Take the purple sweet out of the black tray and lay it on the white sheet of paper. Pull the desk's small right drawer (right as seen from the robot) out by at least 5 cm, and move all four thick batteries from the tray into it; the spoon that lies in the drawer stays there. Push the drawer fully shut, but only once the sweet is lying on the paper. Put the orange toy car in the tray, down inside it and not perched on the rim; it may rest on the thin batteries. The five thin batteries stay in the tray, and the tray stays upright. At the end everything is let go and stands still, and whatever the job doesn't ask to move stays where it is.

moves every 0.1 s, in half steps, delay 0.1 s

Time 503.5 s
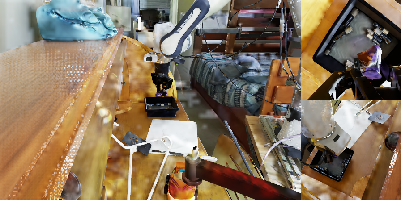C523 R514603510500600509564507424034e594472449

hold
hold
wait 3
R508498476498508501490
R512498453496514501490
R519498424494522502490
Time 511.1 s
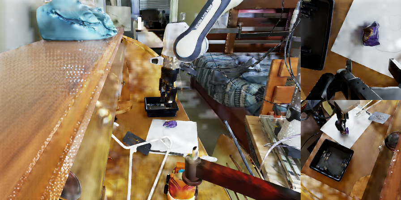C523 R514597471484599498529503404058e606461435

R449410532489512544490
R448430530489512544493
R448444530490514543500
R445456530490514543500
R441460530490512546500
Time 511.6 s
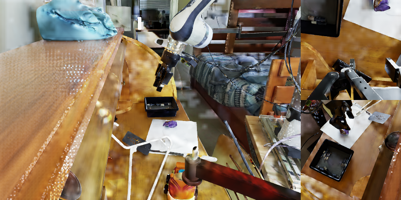C523 R505584476459591494521503402048e612458434

R433460533490512546500
R433464536490510543500
R442474532494508533500
R442484529493506529500
R446488524492506524500
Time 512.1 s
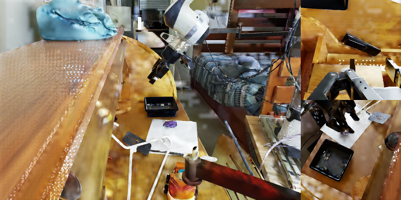C523 R497576481435576494513503401048e612458435

R447490521492504524500
R450490519491504523500
R455492516493502519500
R458492514492502517500
R460492512492502517500
